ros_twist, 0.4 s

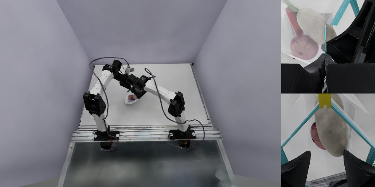R 298 65 163, 36 7 -93, -68 -67 -31, 56. L 330 106 207, 0 -67 -74, -60 -59 54, 1. Camera -152 13 951, 50 1 -87, -1 -100 -2

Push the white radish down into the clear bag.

right_twist: {linear: {x: 0.002, y: 0.000, z: -0.004}, angular: {x: 0.01, y: -0.01, z: 0.00}}
right_gripper: {position: 0.057}
left_twist: {linear: {x: 0.000, y: 0.001, z: 0.000}, angular: {x: 0.00, y: 0.00, z: 0.00}}
left_gripper: {position: 0.000}
